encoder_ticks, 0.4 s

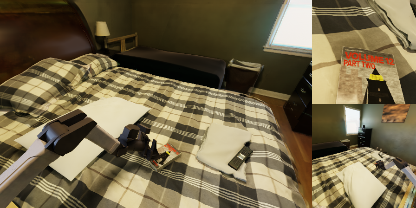R joints -12 154 93 32 22 -11, 579 -196 65, 71 -54 -45, -42 -84 34, 74. Camera 91 -438 728, 75 38 -54, 48 -88 5
1912,3805,3108,2416,2302,1925,74

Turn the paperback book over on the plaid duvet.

1910,3793,3086,2410,2286,1939,74
